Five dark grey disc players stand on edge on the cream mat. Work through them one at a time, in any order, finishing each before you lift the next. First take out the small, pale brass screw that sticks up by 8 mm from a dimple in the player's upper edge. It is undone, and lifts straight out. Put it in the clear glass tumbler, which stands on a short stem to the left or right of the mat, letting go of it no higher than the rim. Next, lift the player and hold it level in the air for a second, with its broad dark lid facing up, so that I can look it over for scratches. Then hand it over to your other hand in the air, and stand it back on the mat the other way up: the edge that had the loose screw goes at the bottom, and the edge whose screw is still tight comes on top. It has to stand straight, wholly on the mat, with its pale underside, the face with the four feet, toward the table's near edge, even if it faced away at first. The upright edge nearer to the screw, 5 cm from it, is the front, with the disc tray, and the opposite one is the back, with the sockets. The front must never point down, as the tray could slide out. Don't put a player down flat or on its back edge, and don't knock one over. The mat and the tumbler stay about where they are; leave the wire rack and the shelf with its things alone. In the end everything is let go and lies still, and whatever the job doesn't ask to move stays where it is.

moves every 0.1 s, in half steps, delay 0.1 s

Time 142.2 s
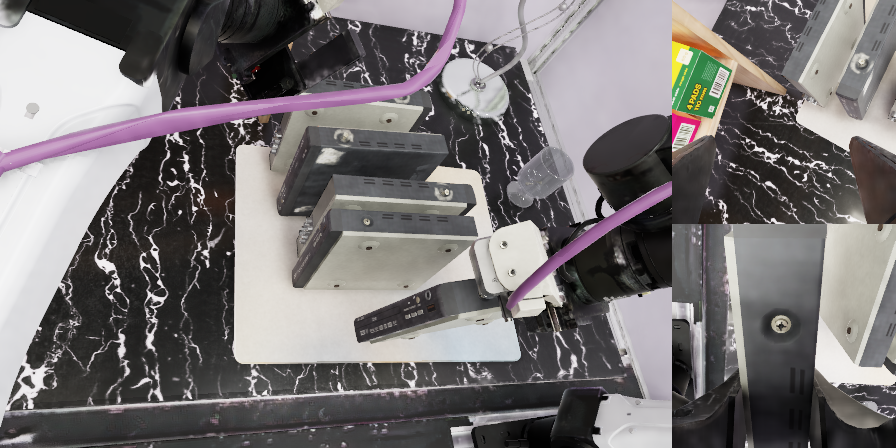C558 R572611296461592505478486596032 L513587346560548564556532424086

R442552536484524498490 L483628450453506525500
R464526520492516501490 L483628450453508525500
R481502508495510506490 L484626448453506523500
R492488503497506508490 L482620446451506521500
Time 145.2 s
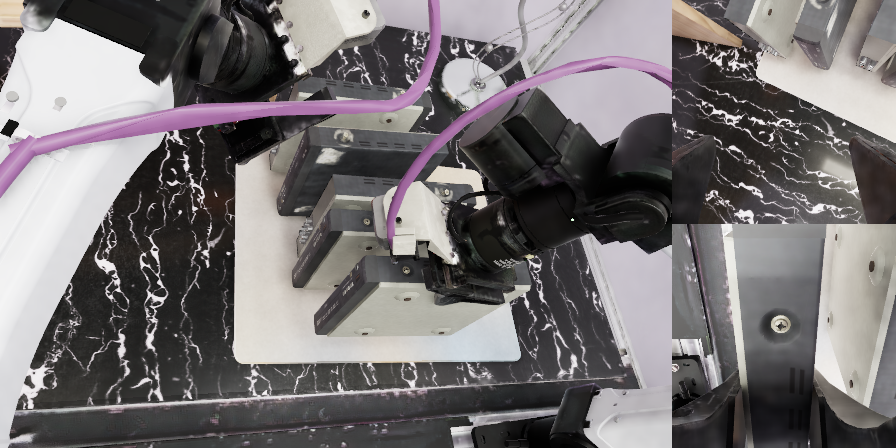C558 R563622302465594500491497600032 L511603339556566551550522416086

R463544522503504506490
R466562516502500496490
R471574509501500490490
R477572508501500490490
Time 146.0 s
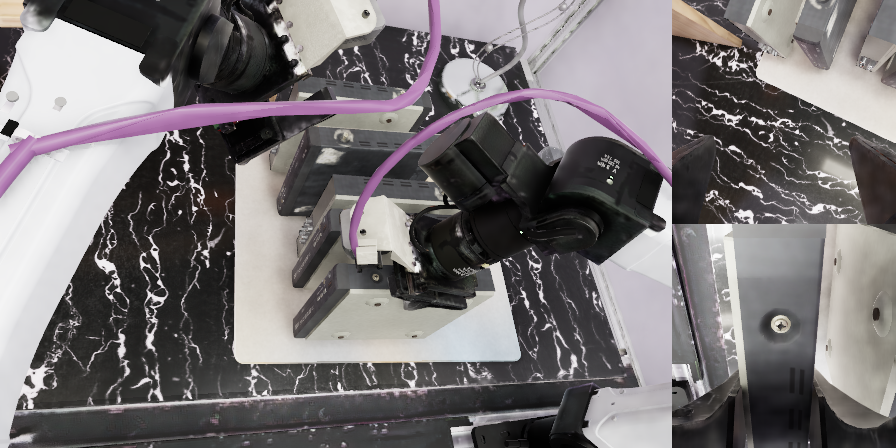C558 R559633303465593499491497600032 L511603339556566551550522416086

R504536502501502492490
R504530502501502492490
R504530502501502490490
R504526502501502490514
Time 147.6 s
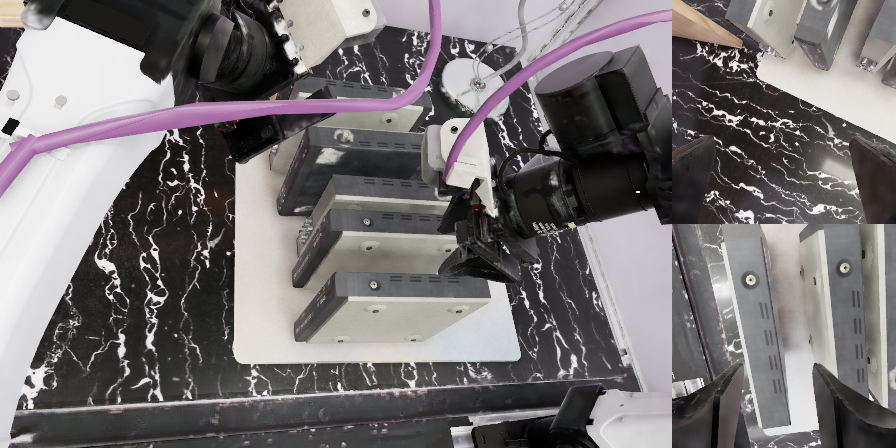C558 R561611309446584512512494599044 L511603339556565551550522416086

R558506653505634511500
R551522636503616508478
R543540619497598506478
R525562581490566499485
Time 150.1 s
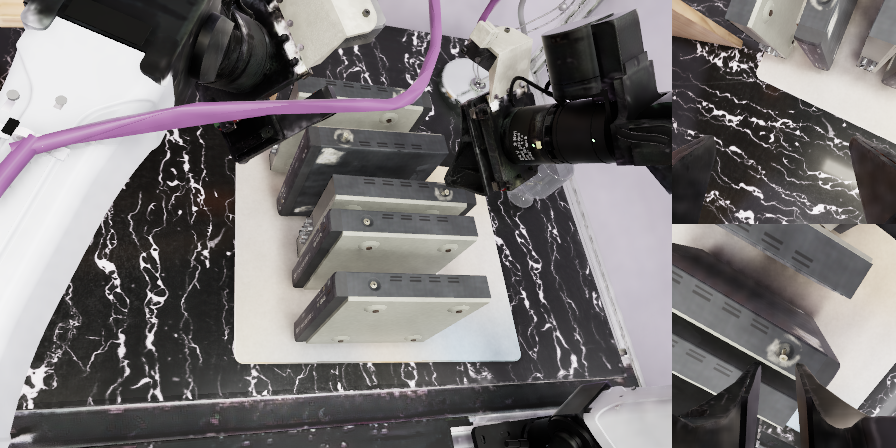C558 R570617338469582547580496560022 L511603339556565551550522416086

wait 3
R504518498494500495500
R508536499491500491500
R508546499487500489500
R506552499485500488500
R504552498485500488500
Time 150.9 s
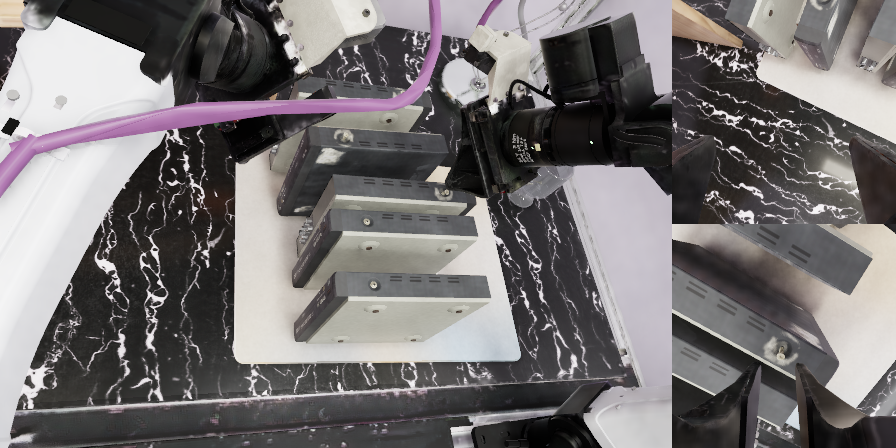C558 R571619337470583546581496559022 L511603339556565551550522416086

R504552498485500488500
R502548498487500489500
R502544498487500489500
R502536498489500491500
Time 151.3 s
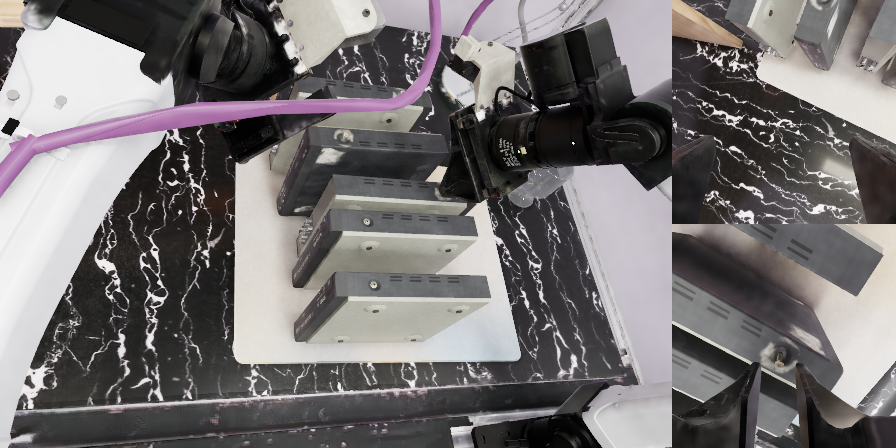C558 R571623337473586543581496559022 L511603339556565551550522416086

R502530498491498493500
R502526496493498493500
R502524496493498493500
R502522496493500493500
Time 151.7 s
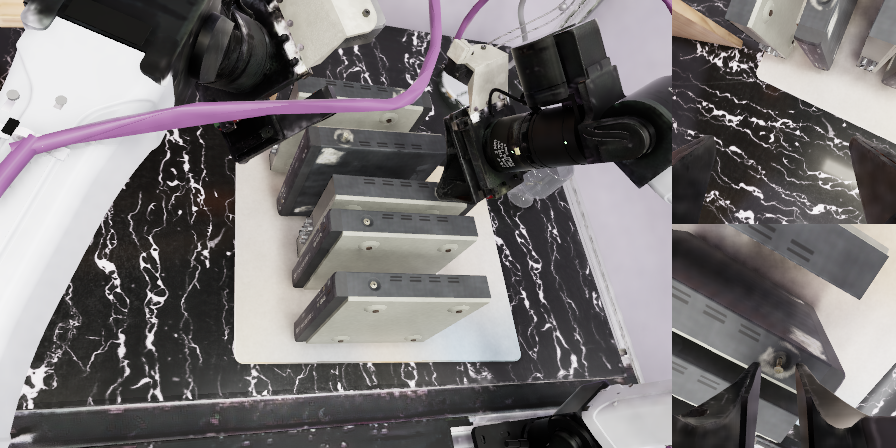C558 R571624337474587541581496559022 L511603339556565551550522416086

R502522496492498495500
R502518496494498495478
R502512496494498495478
R500510496496500498487
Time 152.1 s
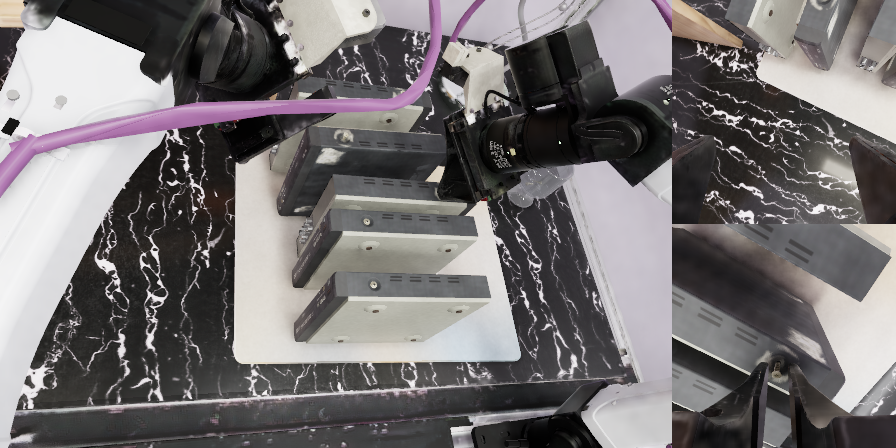C558 R572626338475588541581496559009 L511603339556565551550522416086

R500510496
R500484498504500502500 L502500496498500500500
R498456500511500507500 L507500495496502500500
R500422500518500516496 L539502490490510497487
R500390500528500523496 L570504490485518494487
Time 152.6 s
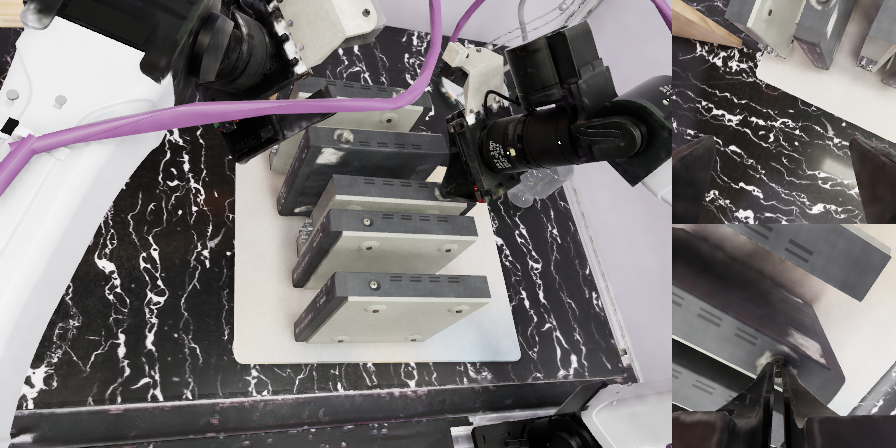C558 R572626338475588541581496559005 L511602339556566551550522416085

R527380513527512525496 L626514486477532493473
R551382528527524527496 L665524482469542493482
R602414560521544524496 L687534478469546493474
R636448581516560520496 L692540477469546493485
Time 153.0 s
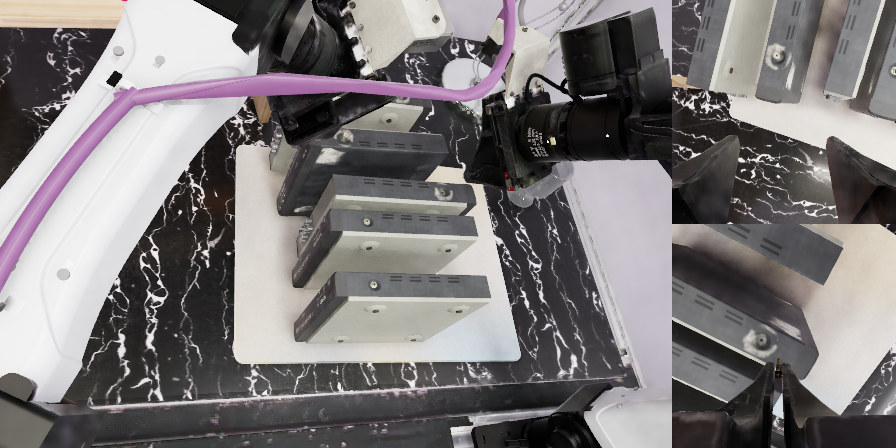C558 R577616340472583549585497553005 L531603340565567535536514408055

R658476596510568517496 L669558478474536499490
R662494600508570515496 L649568484479530504500
R662502604510566515496 L596584486483518512500
R661508608513564513496 L554590488486510517500
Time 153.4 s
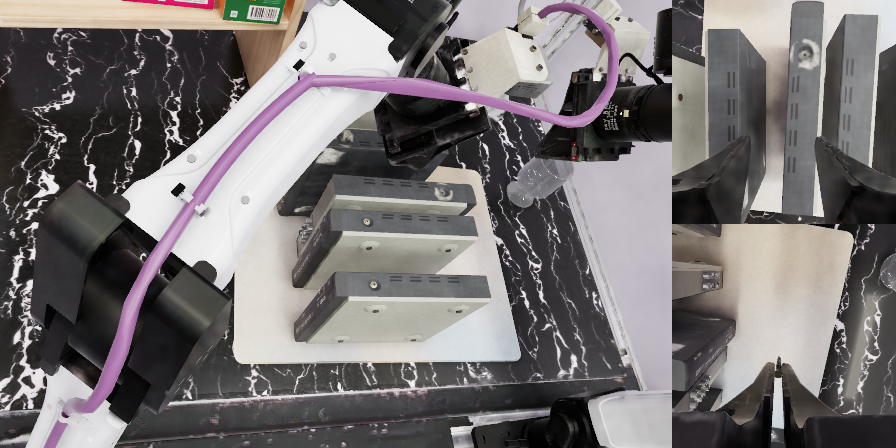C558 R605615353489582557598500518005 L559612339571569514516504401043

R664516615516556504496 L515566488488504515500
R664518621521548494496 L501536492495500510500
R623542622517528488496 L492524495497498508500
R587564620516512484496 L492522497497498508500
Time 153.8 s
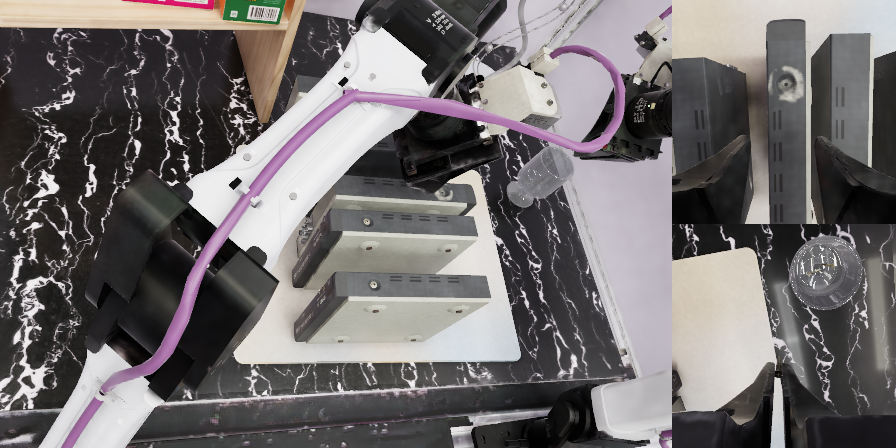C558 R632627366505585553599502487005 L565619337569572508511500401043

R545552587514502485496 L492522497497498508500
R518530558513498489496 L490522499497498508500
R510494535517498492496 L492522497497498508500
R507474527517500494496 L492522497497498508500
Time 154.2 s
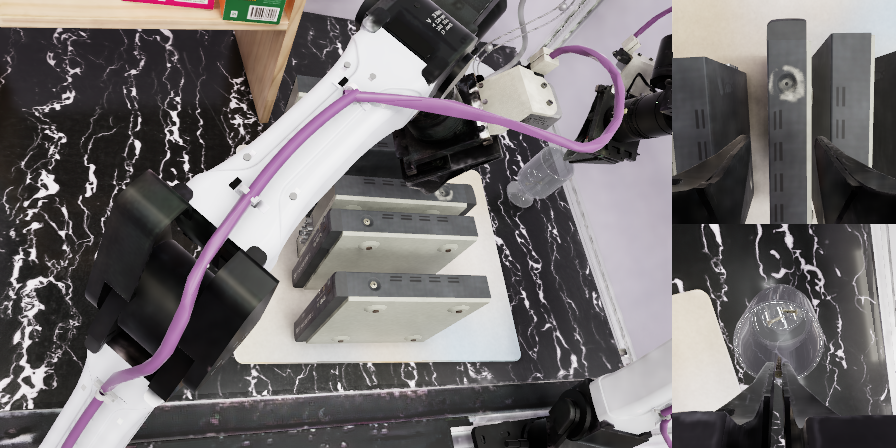C558 R639641375510587549599498484005 L564619337569572508512500401043

R507470525517500494496 L494518497497500506500
R506470523515500496496 L496510498
R506470523515500496496 L498504498
R506472521515502496496 L500504498
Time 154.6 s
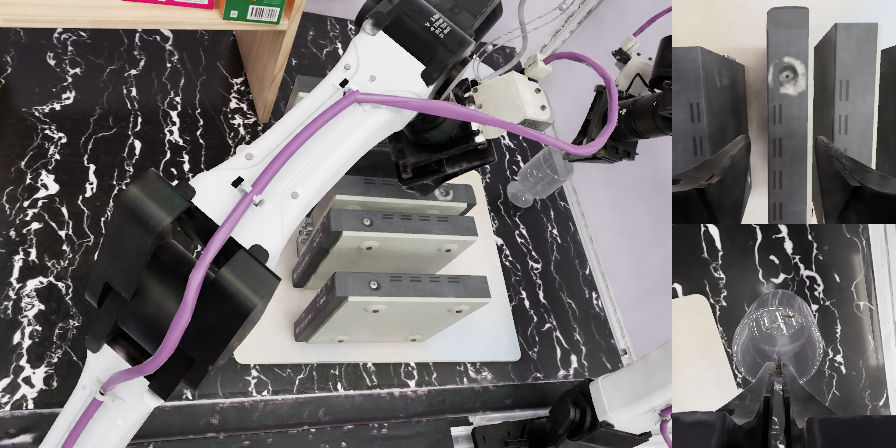C558 R639641376510586550599497485005 L563621337567574508513499401043

R506472519513502495496
R504474515510502497496
R501478508508500497496
R499480506506500499496
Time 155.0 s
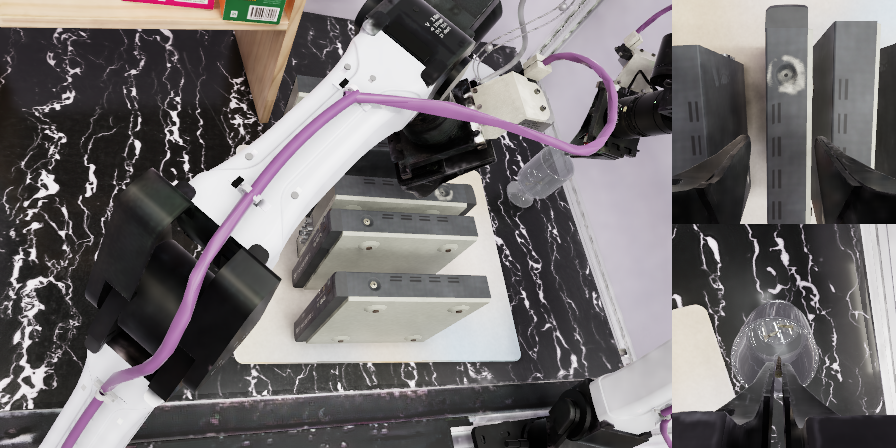C558 R640640377512584553599496484005 L563621337567574507512499401043

R500480504
R498484502
R498486502
R498490502
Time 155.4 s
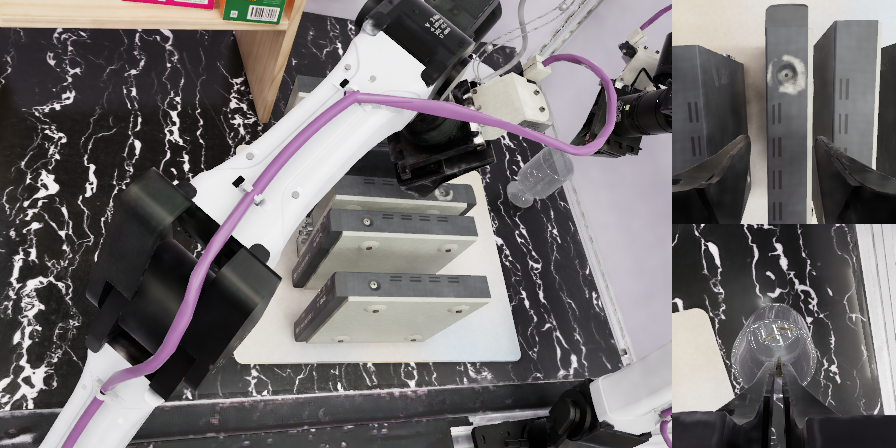C558 R640639378512583554599496484005 L563622337566574507512499401043

R498494502
hold
hold
hold
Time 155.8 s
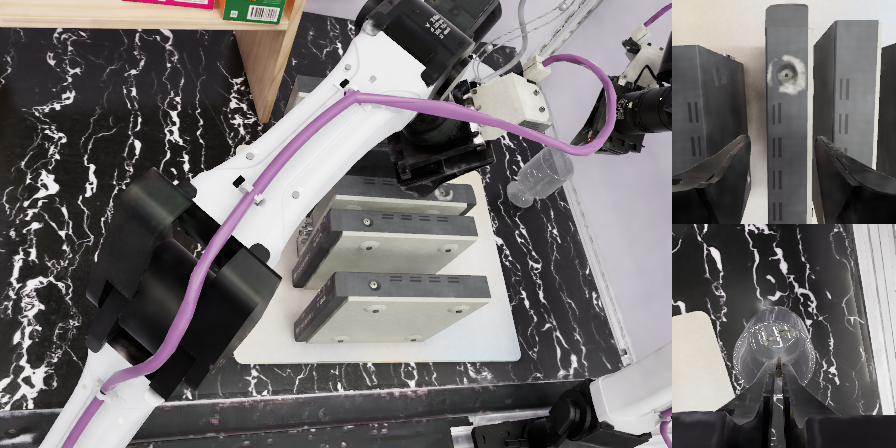C558 R640638378512582555599496484005 L563622337566574507512499401043

hold
hold
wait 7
R499516506504500500496 L496502498502498502500
R499532512 L492506495502498504500
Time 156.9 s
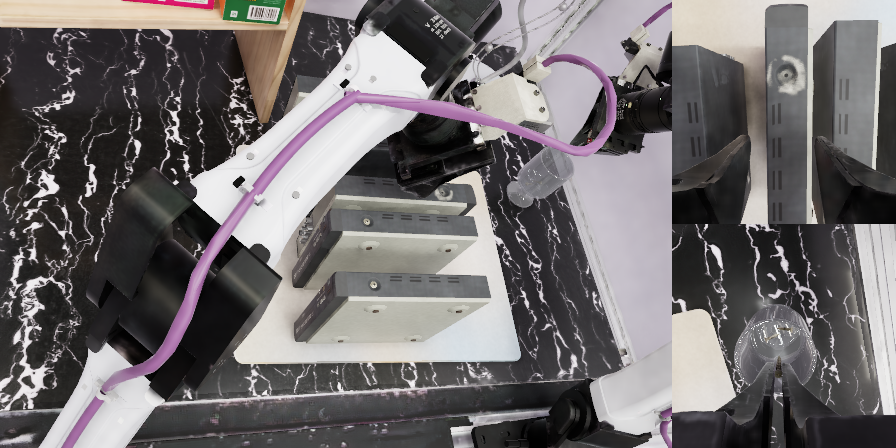C558 R640638378512583555599496484005 L563622337566574507512499401043

R497558510 L492514497503498506500
R495584506 L496508502506498505500
R494588497498498500496 L499504508508498503500
R496580496496500502496 L501502510510498503500
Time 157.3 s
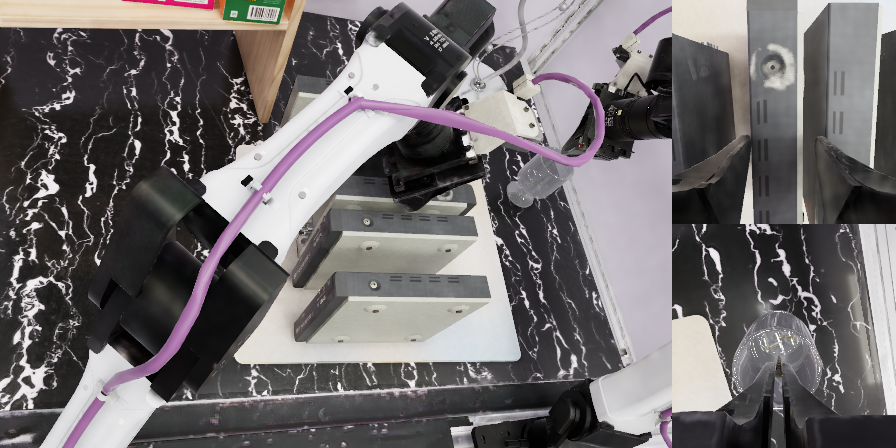C558 R640643378512582556599496485005 L562627335563577504512495401043

R500556502 L501500512510498503500
R502544502 L499504510508498503500
R500542500 L499502510506498503500
R500544496 L499500510
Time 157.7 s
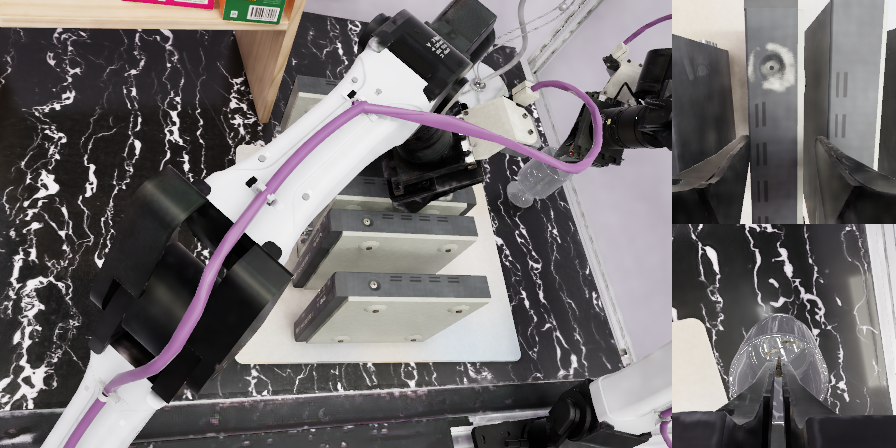C558 R639646379512581557599496485005 L562628335562579504512496401043

R501546494494500501496 L499496510
R499546492494500501496 L499496508
R499540492494500501514 L499496508
R500522498496500502510 L499496508
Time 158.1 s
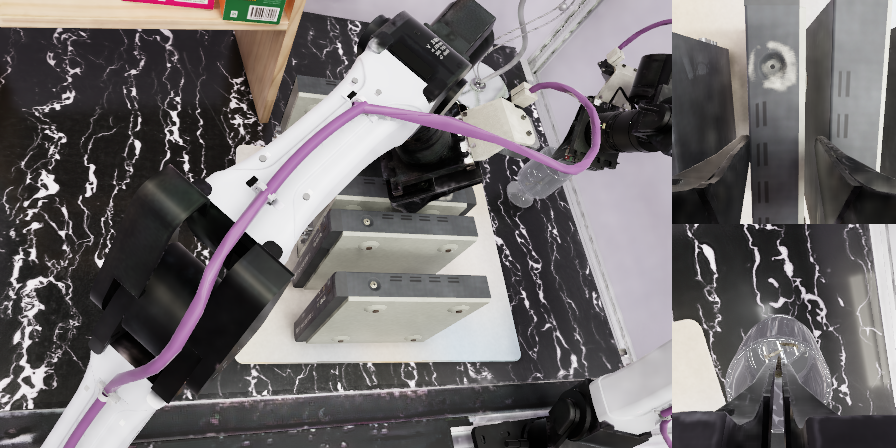C558 R639650378512582556599496485005 L562629335561579505512496401043

R502504502500500500508 L499496508
R502496504 L501496508
R502494504 L501494506
R502494502 L502494504
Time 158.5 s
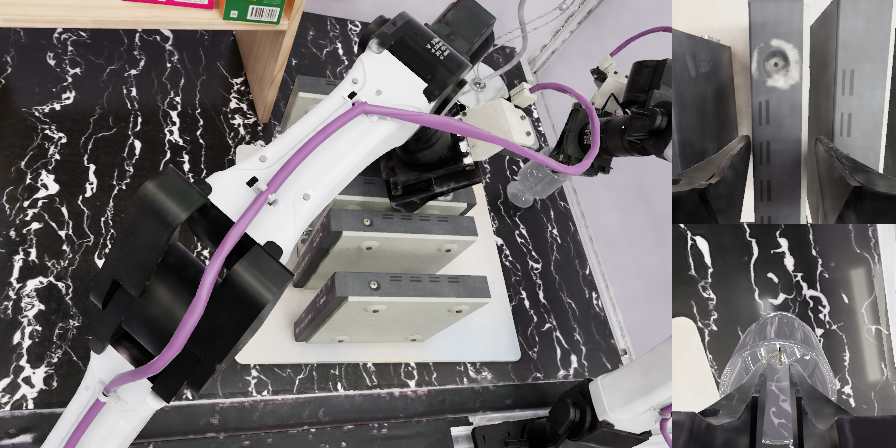C558 R639652378512583555599496485014 L562629335561579506513497401043

R500496502 L502494504
R500496500 L504494502
R500496502 L502494502
R500496502 L502496502
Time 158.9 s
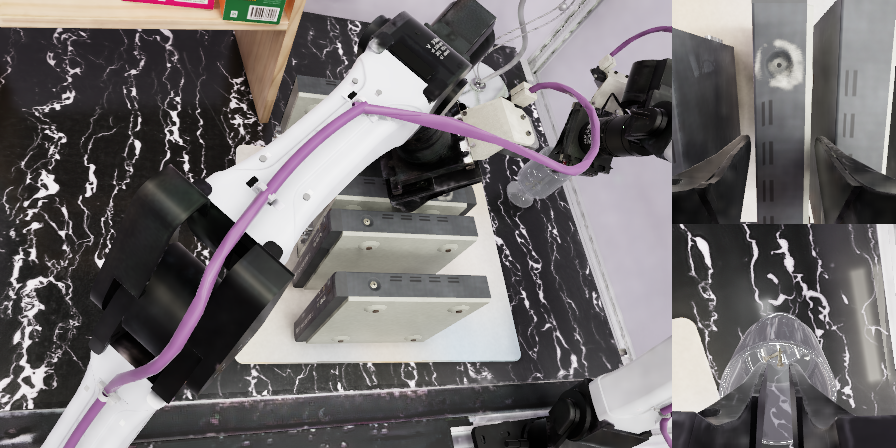C558 R639652378512583555599496485014 L562629336561579506513498401043

R500496500 L502496500
R500496502 L502496500
R500496500 L502496500
R500496500
R500496500
R500496500
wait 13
R498474498500498502500 L498512504502500504500
R497452494498498502500 L495524510501500508500
R489428493500492504500 L495538511501500510495
R485412494505486507500 L495552511500500514495
R472422477507476509500 L495556506498500514494
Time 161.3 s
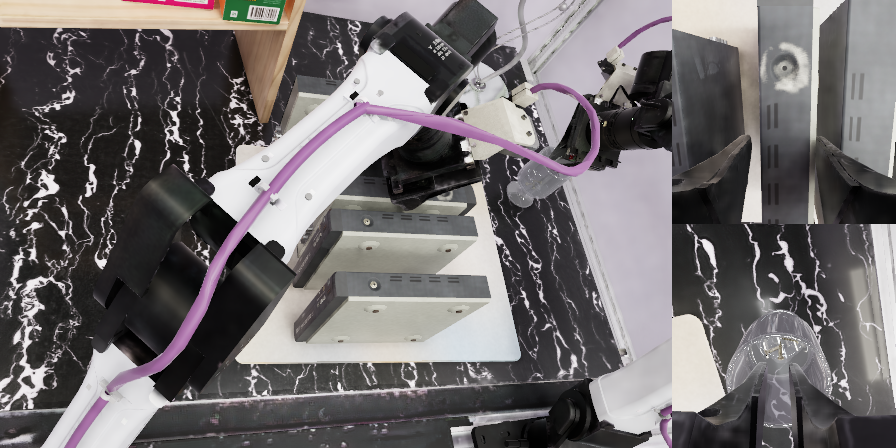C558 R639646378511582556599497485014 L562630337560580507513499401040

R464442460507468513500 L496558502496500514500
R457452451511460511500 L494548501497500512500
R451460448517454512500 L492540503497500510500
R448470442517450510500 L490536503497500508500
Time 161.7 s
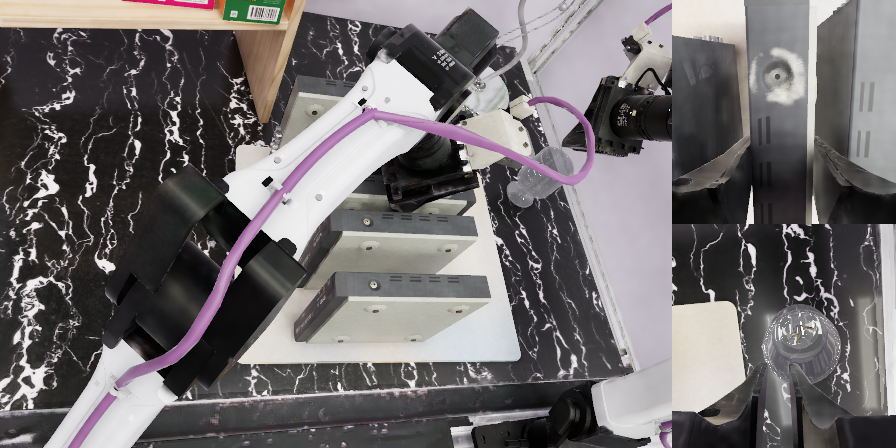C558 R634633375500577564600501499014 L563633337557582507512500401036

R447470448521448510500 L490532503497500508500
R443470455525448507500 L490528501497500506463
R442470459527446507500 L490526501497498508463
R438472461528446505512 L492526501497500506468
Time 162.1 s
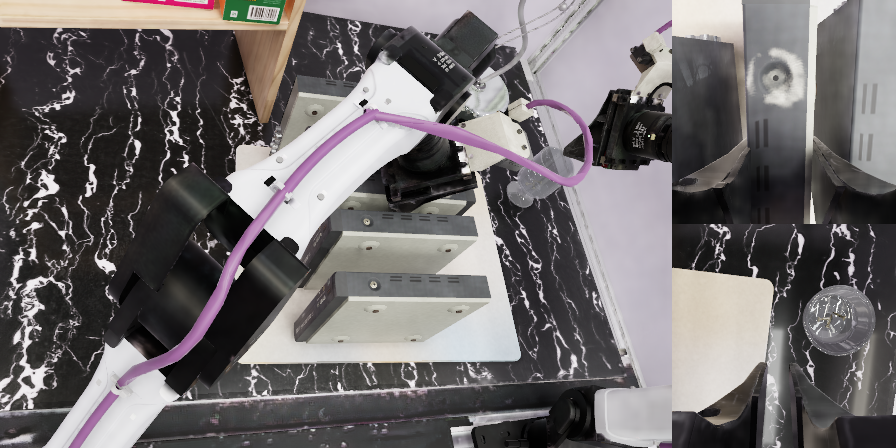C558 R627627365483570570598503521014 L563634337557582506512499401033

R437474465528444503512 L492524499497500506468
R435476465528446503533 L498496504502500498468
R434480463530444501525 L501468508505500490490
R434480461530446501540 L501446508507502487490
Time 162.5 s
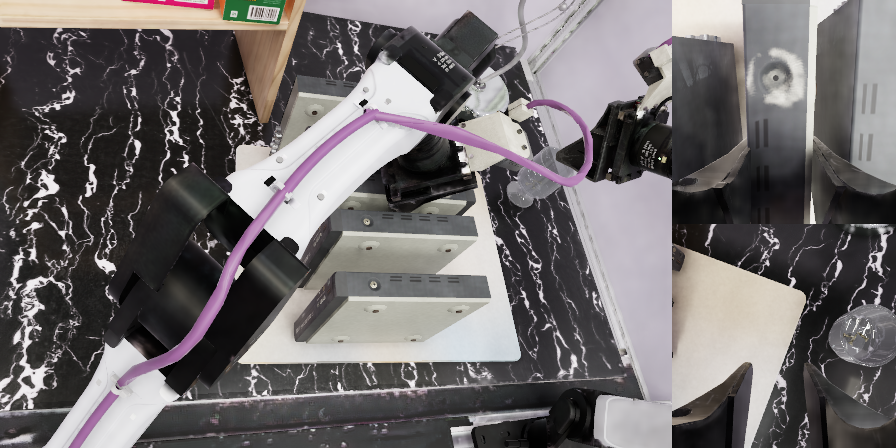C558 R619621359466560573590498543041 L563634337557582506512499401033

R432480458532446502526 L501424508508502483490
R432478460532446500530 L489402507508502481490
R430480458534446500515 L479380508509500477490
R432480458534446500509 L463360508511498475490
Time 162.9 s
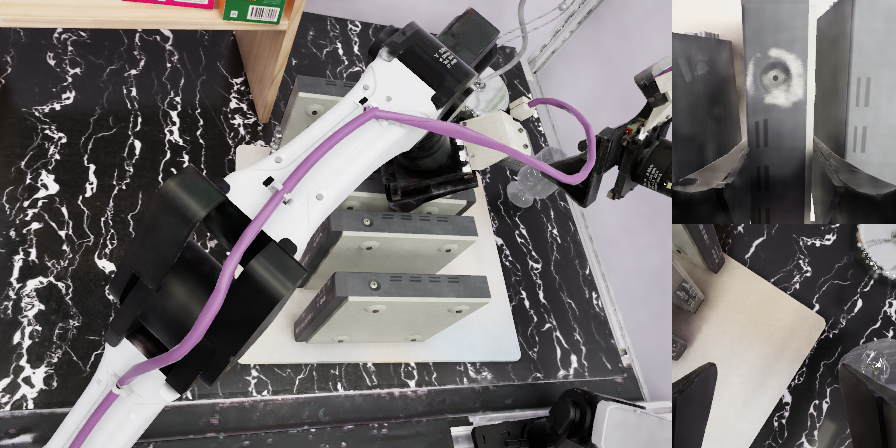C558 R612617352451548573579488560082 L562632336556582506512499401033

R434482457534448500500 L453350505513496473490
R437482455534448498500 L440334495519496474490
R439484455534450498500 L431318484525496477490
R439486453536450498500 L429296472537498478490
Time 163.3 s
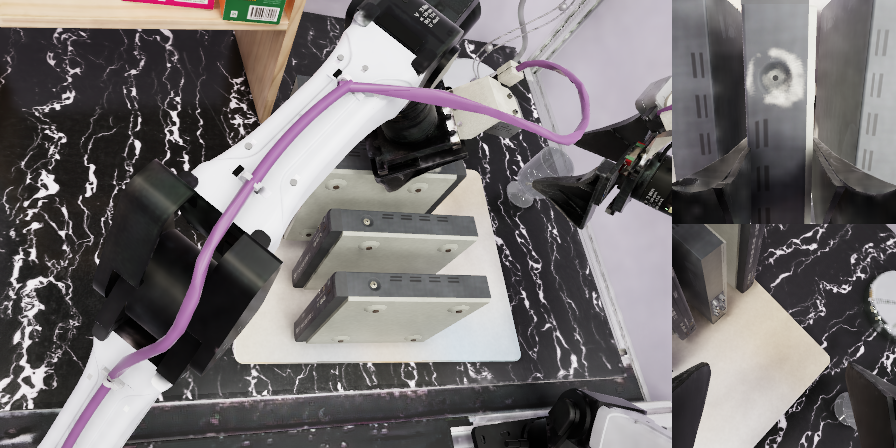C558 R604612346437537569564474572087 L554625339557582508516498401033

R441486453536452498500 L428276464549498479490
R441488451536452498500 L433278452558504482490
R443486451536454498500 L436290445564506487490
R445488452536454498500 L443302437572516490490
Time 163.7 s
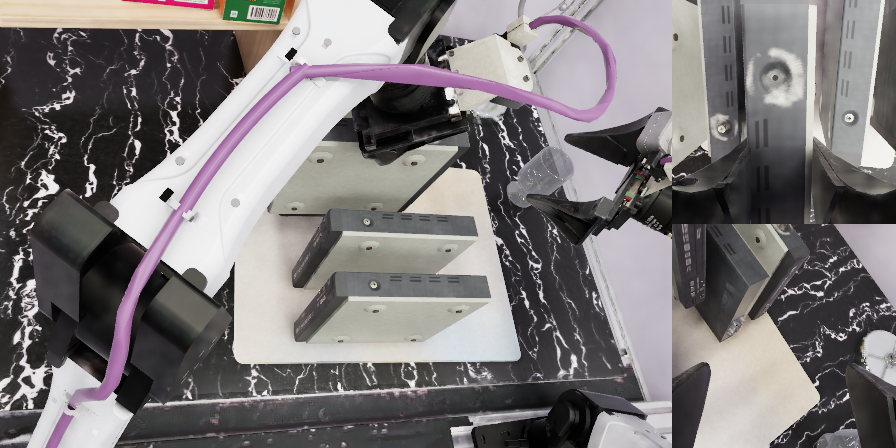C558 R597608338425526561548457577087 L545606335558579518516511402033

R447490450537454496500 L449314434577524492490
R449492450537456496500 L464324424584540487490
R451494450537456496500 L477330415588552484490
R451496448538458498500 L484344404595566478490
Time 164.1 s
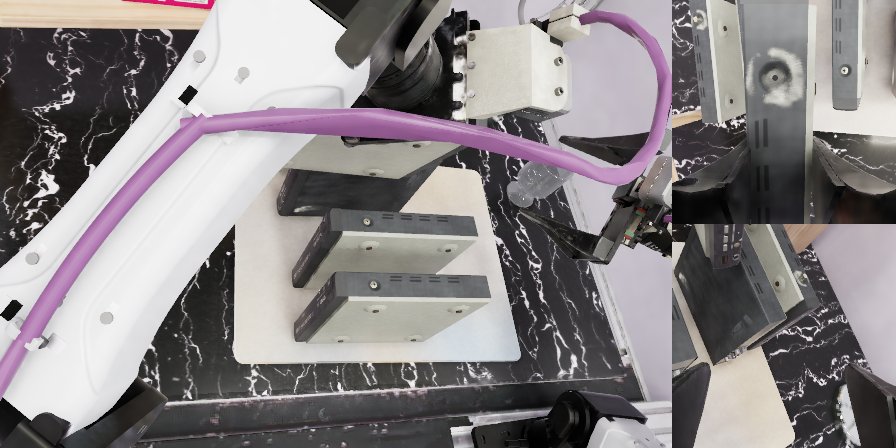C558 R590604331416517551532440573087 L537587325560573532505536407033

R453496449538458498500 L495344401604578471490
R456496447538458498500 L502356390609584462490
R457496449538460498500 L509360380612588454490
R461498449538462498500 L513374381608584448490
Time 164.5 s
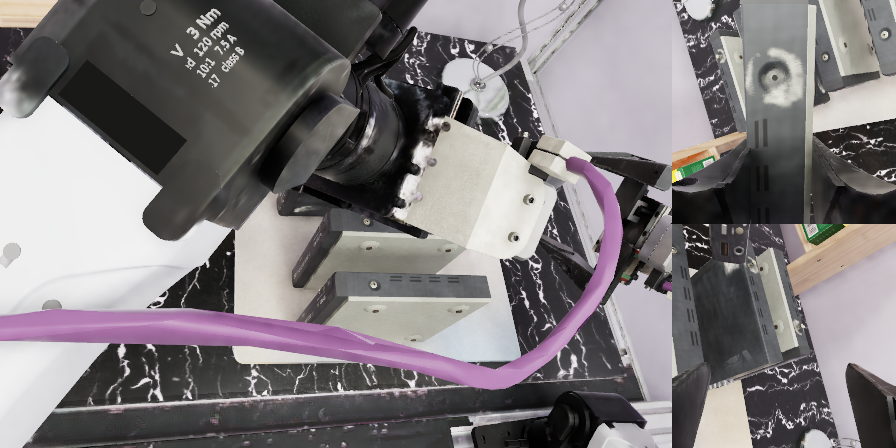C558 R584600323408508538518423561087 L531580309572563529479560423033

R462500447538462498500 L515380385607578445490
R464500448538462498500 L522390392603576441490
R465500448538464500500 L526398396599574438490
R468502446538464500500 L526412392596576432490
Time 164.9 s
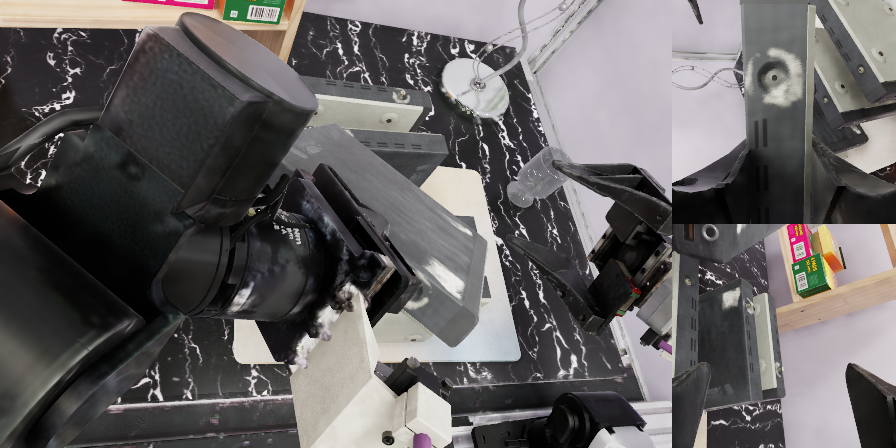C558 R579597315403503524508410544087 L530580290588544517468582452033

R470502446538464500500 L525420382596578428490
R469500448538466500500 L520434375591580425490
R471504449538466502500 L512440369585582425490
R475506449536468502500 L507456382570576431490
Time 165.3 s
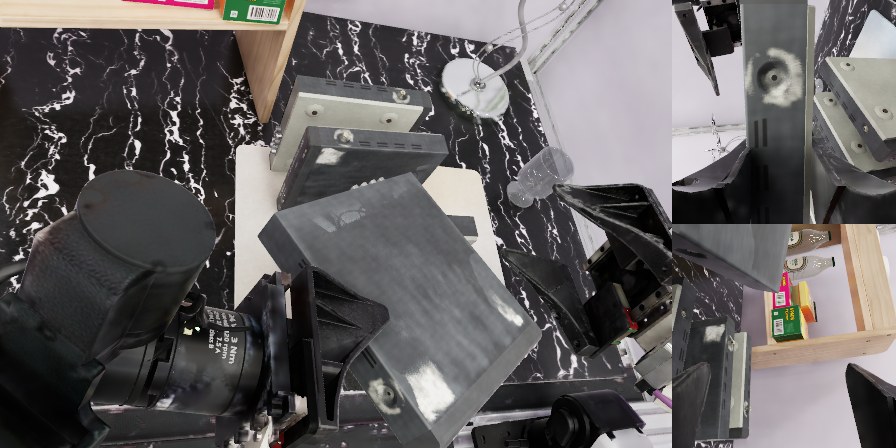C558 R575595307400499509503403522087 L533588277597523496477594476033

R477506451538470504500 L501474396557570440490
R481506458530474503500 L499482417543556454490
R482512464522476502500 L497486435532546465490
R488514481510484499500 L495474455527532475490
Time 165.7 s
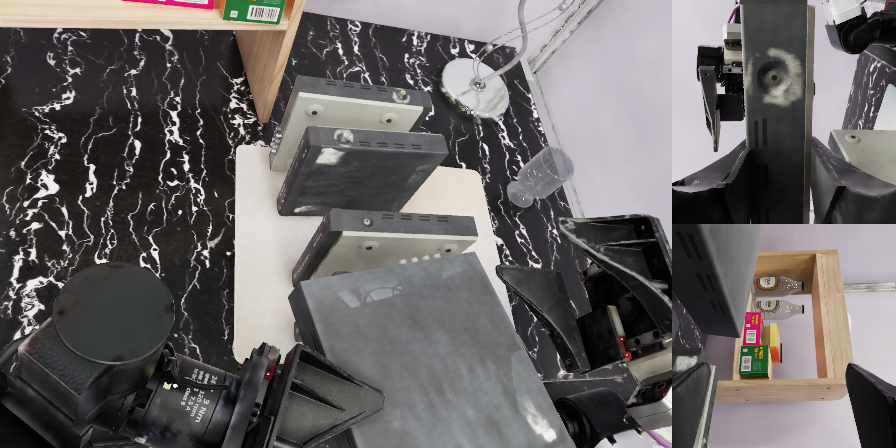C558 R572593299400496494504400501087 L535597265596506471490599486033

R490518495500490498500 L494470467522522480490
R494522503494494497500 L493460475524514481490
R495522506490496497500 L494456479526510481490
R495522506488496497500 L494456483526508481490
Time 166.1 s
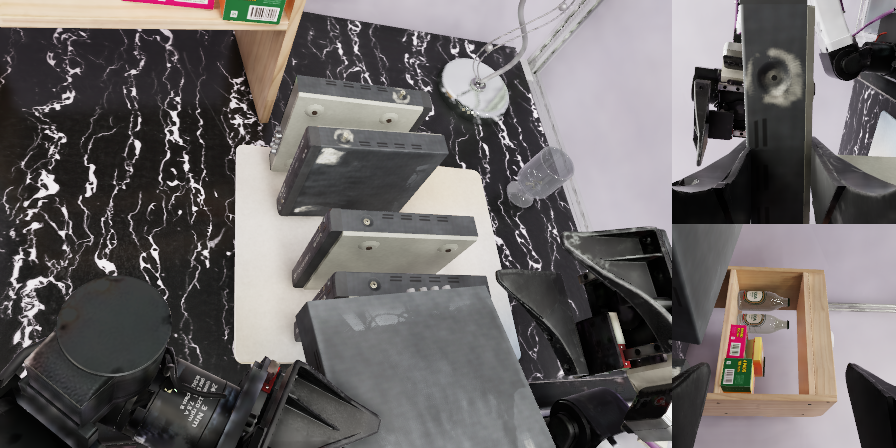C558 R571592296401496490505400494087 L535600262593503463491598485033

R495524508488496497500 L494454485528506483490
R495524508488498497500 L493454487528506481490
R495520508488498497500 L493454487528506483490
R497512506492500497500 L495456487526506483490
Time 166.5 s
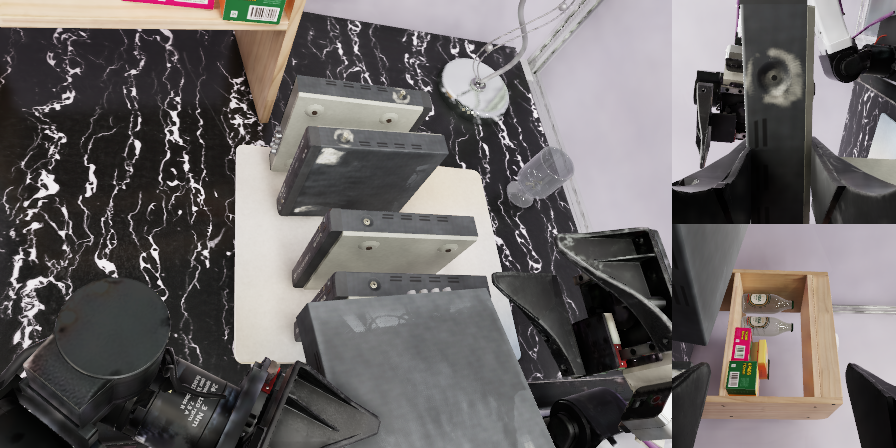C558 R571594296401496489504400496087 L535600262593502462491598485033

R500506504 L495462489524504485490
L496464496522502486490
L498474498515500490490
L500484502509498495490
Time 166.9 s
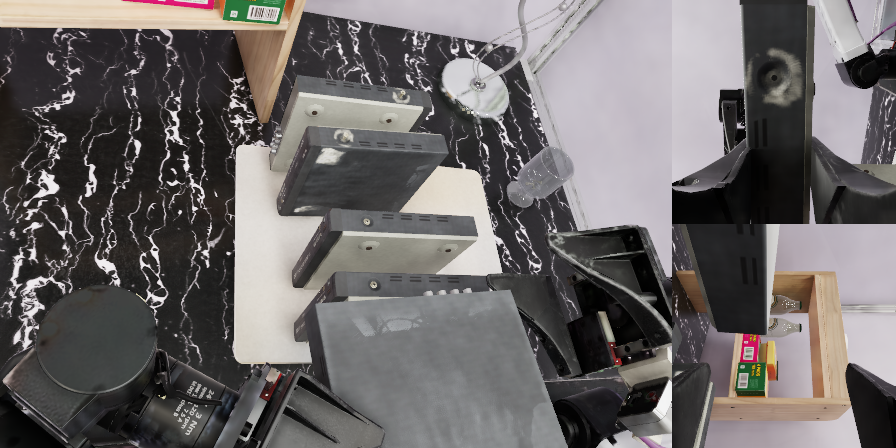C558 R570595297401497488503400499087 L535596260591500459497600494033

R500496500 L501490506504496498490
R500494500 L501494508
R500494500 L501496508
R500492500 L501502508496496504490
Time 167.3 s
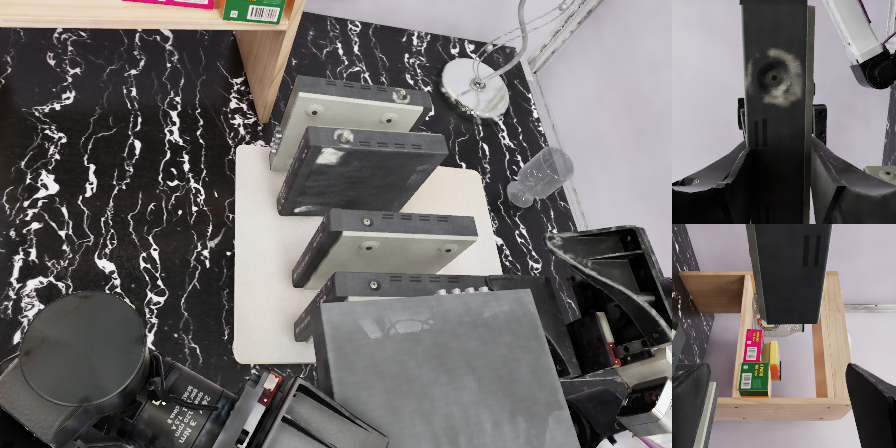C558 R570596297401497488503400500087 L534593259591500458500600500033

R500492500 L503510508492496503490
R500492500 L503512508491496505490
R500492498 L503510508494496503490
R500494498 L501508506496496502490
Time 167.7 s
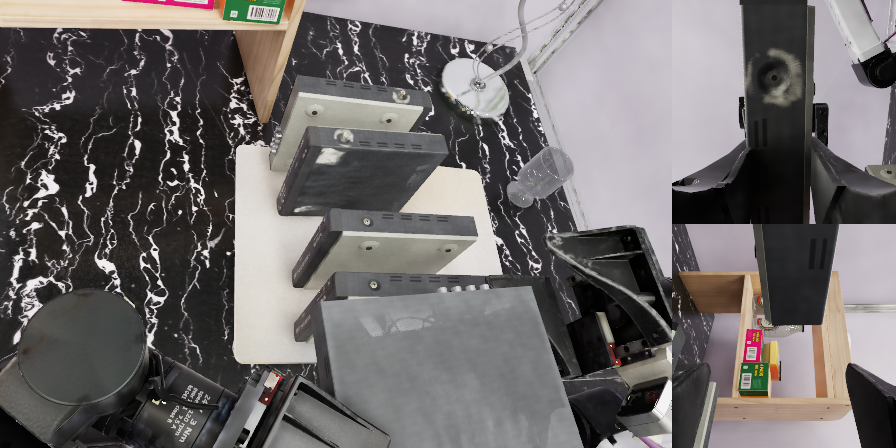C558 R570595297401497488503400500087 L534593259591500459500600499033

R500496500 L502506504
L500506502
L500506500
L500504498
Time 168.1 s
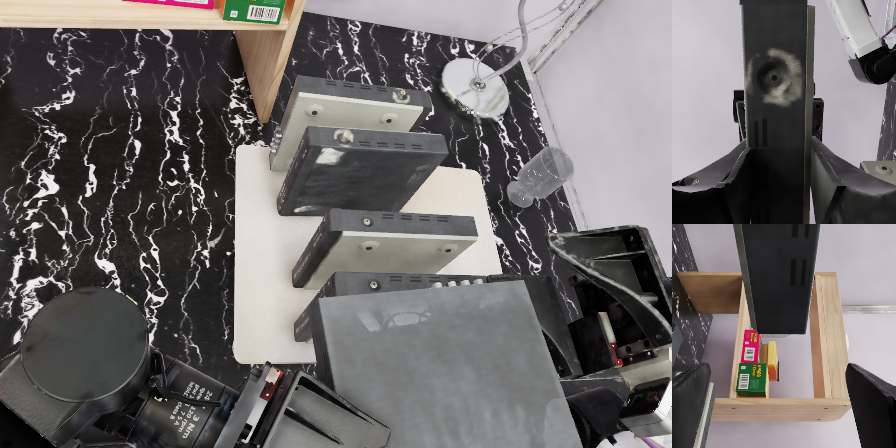C558 R570595297401497488503400499087 L535593260592500460499600497033

L500504498
L500504498
R492500477500486500500 L500506498
R483502452502474502500
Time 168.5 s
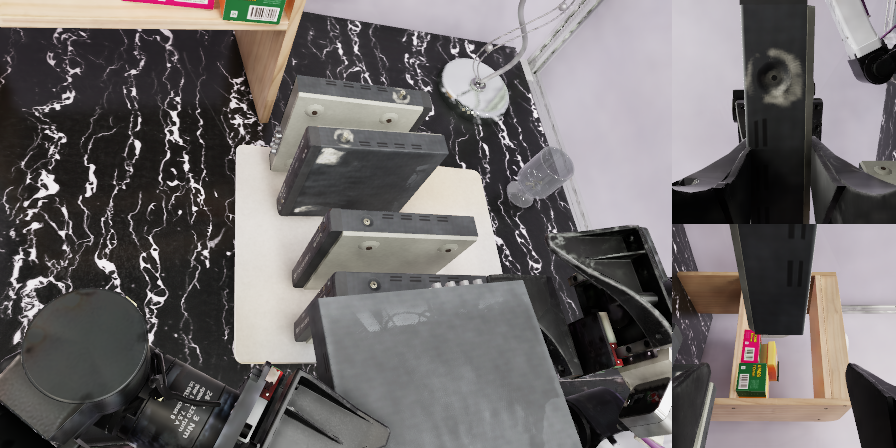C558 R570595297401497488503400499087 L535594260592500460499600497033

R474504411502452502493
R469508380500438502493
R476516367498432500479
R487520366496432498484
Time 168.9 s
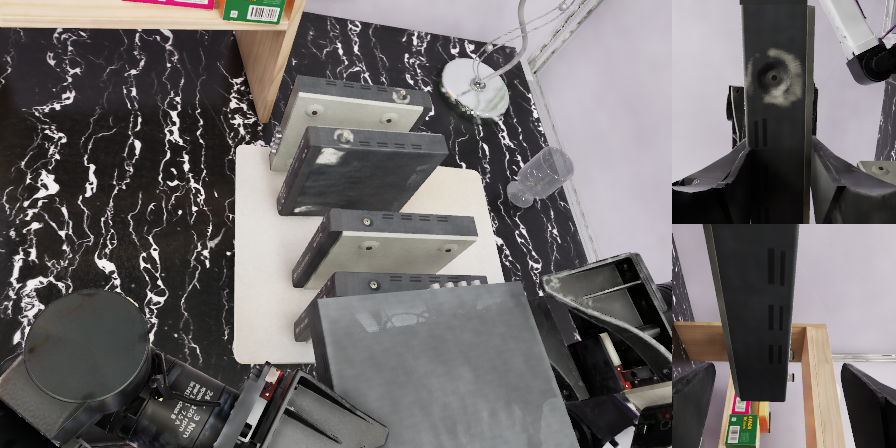C558 R566593284406496465505400498078 L535594260592500460499600496033

R497520395496448498489
R503520420496460496500
R505520458496478496460
R504520480496488496460
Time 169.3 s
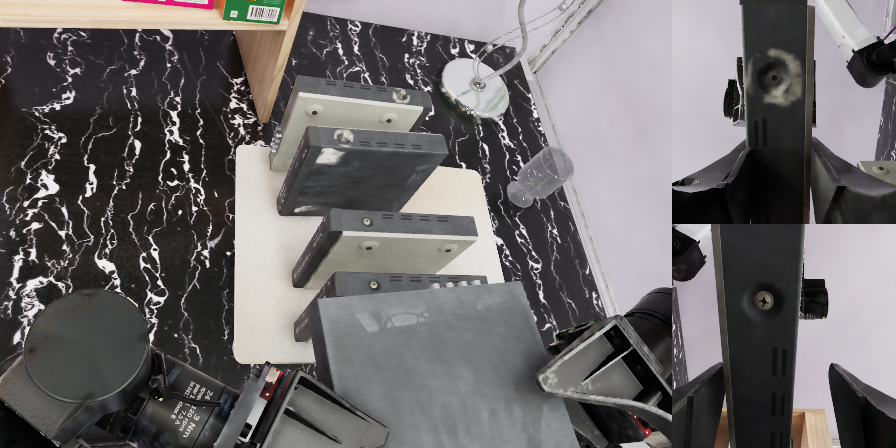C558 R564594267420496440505400499059 L535594260592500460499600496033

R503516492496496496460
R503512494498496500469
R505502492504496504469 L500512502491500507490
R505494492509496509469 L500522502485500510490
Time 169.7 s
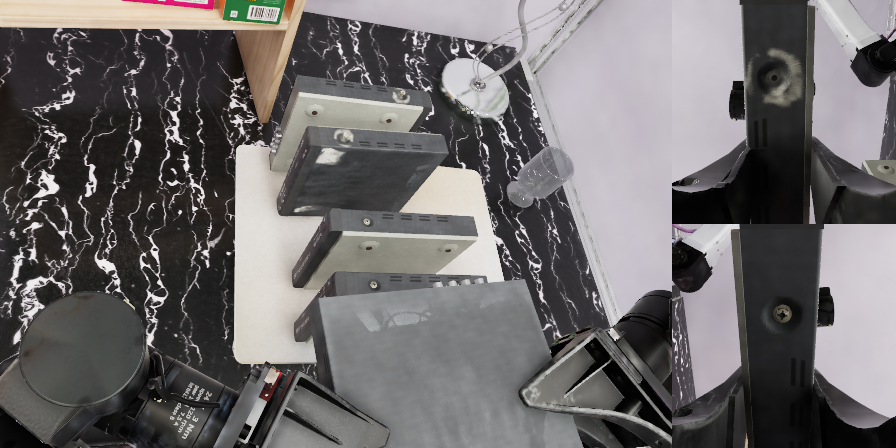C558 R564595266421496439504400501032 L535593260592500460500600498033

R507482491515496514490 L502532502478502514490
R509468489522496521490 L502542502470502519490
R511464487524498523490 L502548502468502521540
R511458487527498525490 L502554502463502522540
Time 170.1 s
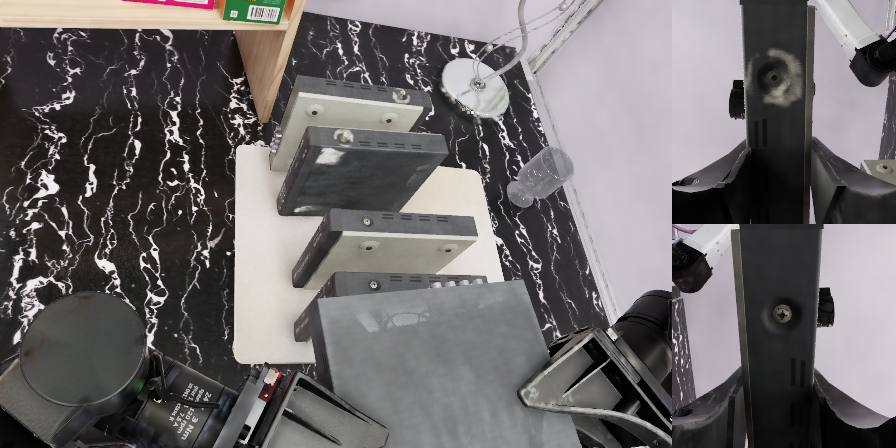C558 R564595266421496439504400501032 L535594260592500461499600498033

R508458501527506525490 L496556514463494522540
R504460515525514525490 L493558527461488522519
R503454545528530523490 L472558573459462522515
R502450571530546521490 L454560612458440519509
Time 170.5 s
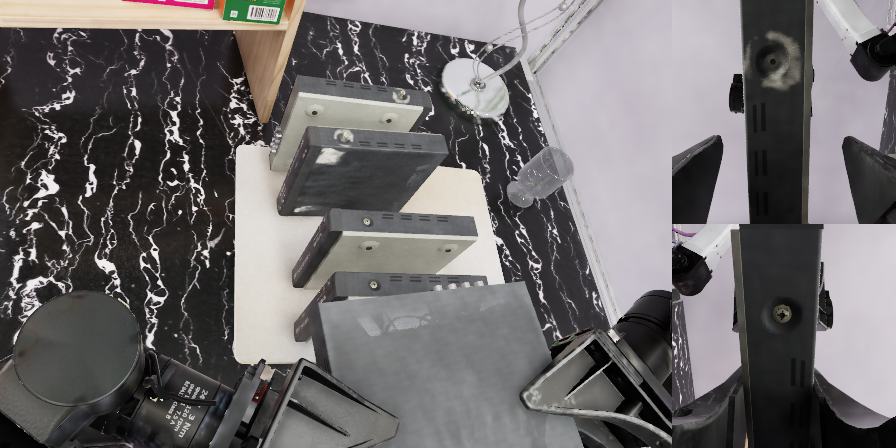C558 R564595266421496439504400501032 L534594262593500464500600498082

R512448606529570513490 L421558648450414517500
R524440625528584505490 L400554662446400512500
R542436631525592495490 L390562673418396513500
R554440631518592484490 L390570677390398510500
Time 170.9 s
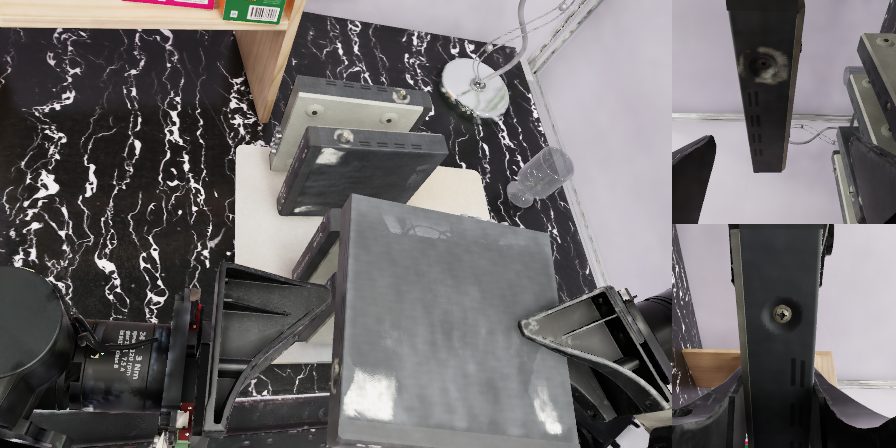C558 R566593282405499467501400499032 L521595285599500510500600493086

R567448620507588475490 L416570662364412507500
R576452611498584468490 L435582648347422503500
R591456603490582467490 L454586624339426500500
R600456594486580466490 L465584603339426500500
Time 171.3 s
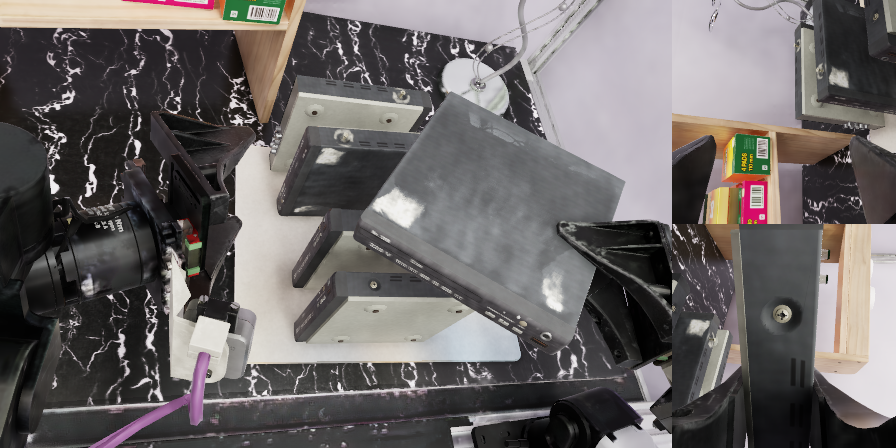C558 R576588302402515515486401510032 L508595314586517549509587452086

R609458584479578470490 L472564593354422496500
R614460579475576471490 L470550591366416495500
R616468577470572477490 L479538582390426494500
R618474579468570480490 L489534577410436494500
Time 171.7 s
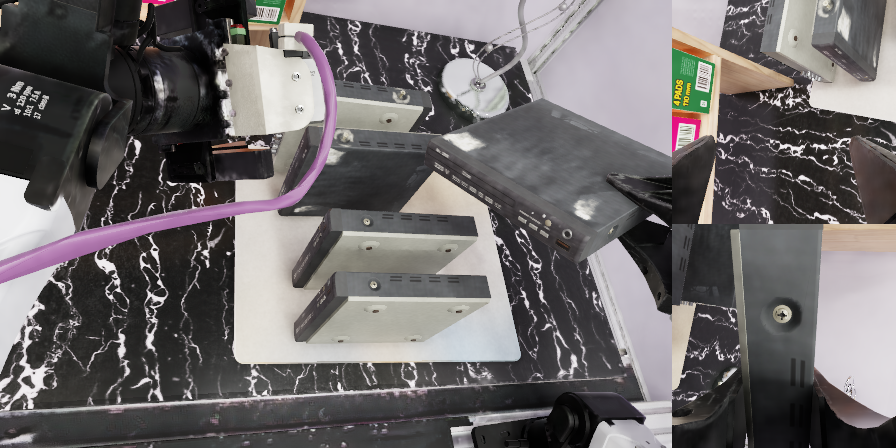C558 R594587316422540547480411542032 L505596337568546558533551421086

R606492578463560488490 L497542542432458495500
R592504575461552492490 L505544513450474495500
R570528574452540497490 L502544480462486496500
R552548576444534500490 L505536468468492495500
